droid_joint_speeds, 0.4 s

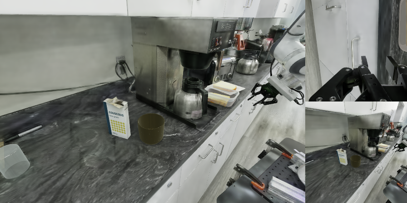R joints -13 3 -25 -153 80 151 -36, 375 -229 29, 51 20 -83, 82 17 55, 37. Camera 53 634 438, 75 -46 -48, -53 -85 -1

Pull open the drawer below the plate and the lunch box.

[-0.21, 0.53, -0.03, 0.15, 0.79, -0.53, -0.91, 0.59]
